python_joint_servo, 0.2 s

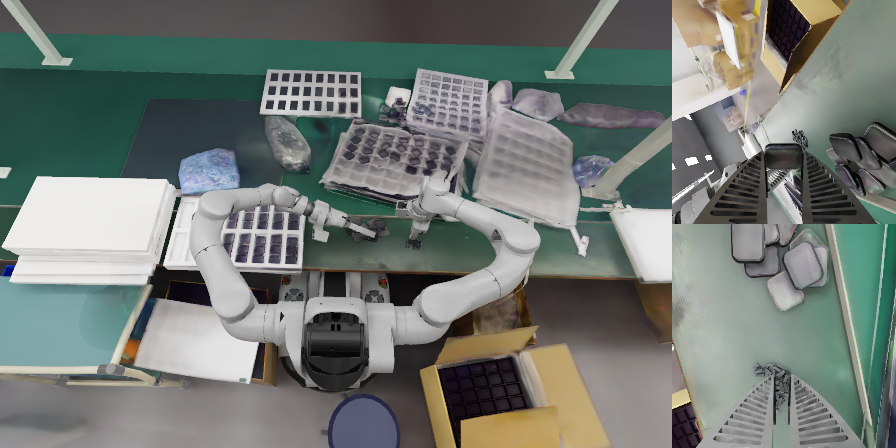R joints 11 -67 -111 -116 22 -59 58, 452 -307 43, 0 0 -100, 97 -24 0, 16. L joints -6 34 127 -85 59 -24 41, 423 -127 111, -18 -90 -39, 51 26 -82, 42. Camera -181 7 1311, 47 -1 -88, 1 -100 1
right.servo_j([0.189, -1.172, -1.939, -2.025, 0.387, -1.028, 1.019])
right.gripper.move(0.016)
left.servo_j([-0.103, 0.600, 2.218, -1.475, 1.030, -0.420, 0.721])
left.gripper.move(0.042)

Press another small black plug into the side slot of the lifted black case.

right.servo_j([0.226, -1.163, -1.983, -2.021, 0.419, -1.019, 0.993])
right.gripper.move(0.017)
left.servo_j([-0.060, 0.671, 2.216, -1.500, 0.930, -0.425, 0.732])
left.gripper.move(0.038)
